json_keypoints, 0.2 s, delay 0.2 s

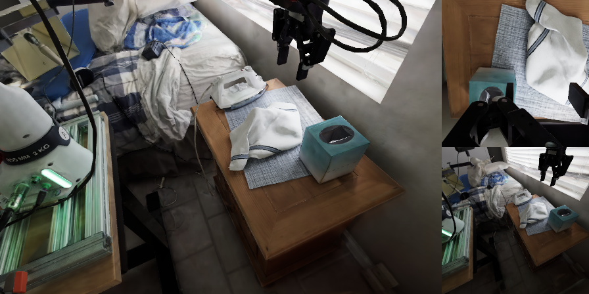R 568 -147 283, -6 5 -100, -1 100 5, 64. Camera 297 -491 531, 17 64 -75, 92 -38 -12
{"arm": {"points": [575.0, -152.4, 402.8, 568.5, -188.9, 281.1, 568.0, -104.9, 285.0]}}

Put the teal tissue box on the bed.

{"arm": {"points": [613.5, -193.9, 369.3, 609.1, -225.7, 247.5, 610.6, -149.5, 251.5]}}
